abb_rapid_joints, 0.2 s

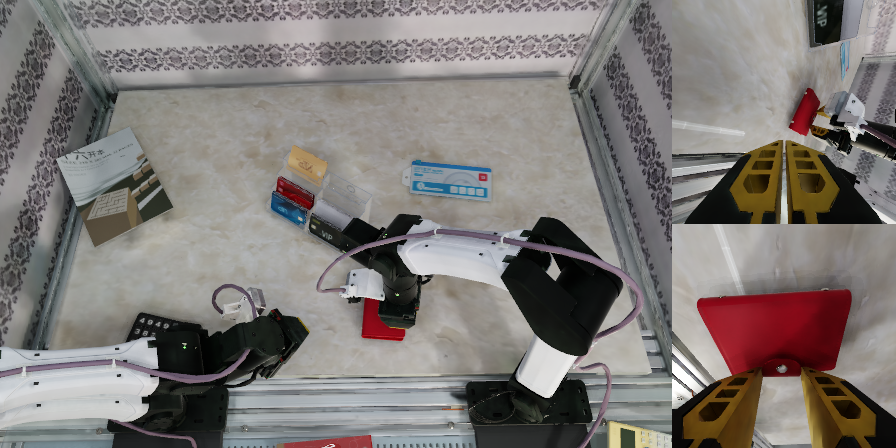R joints 52 98 58 -54 2 -28, 168 -104 38, -3 -9 -100, 98 -17 -1, 37. L joints -77 49 18 -15 -17 -105, 109 74 88, 46 -57 -69, 40 -56 73, 0. Camera -159 -12 942, 49 2 -87, -1 -100 -4
T_ROB_R: MoveAbsJ [51.8,98.5,57.7,-54.4,1.8,-28.1], vmax, fine, tool0;
T_ROB_R: g_MoveTo 36.9;
T_ROB_L: MoveAbsJ [-76.9,49.1,17.8,-14.9,-17.4,-105.3], vmax, fine, tool0;
T_ROB_L: g_MoveTo 0.0;

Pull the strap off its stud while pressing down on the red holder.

T_ROB_R: MoveAbsJ [53.1,98.8,58.8,-55.3,1.2,-22.4], vmax, fine, tool0;
T_ROB_R: g_MoveTo 32.2;
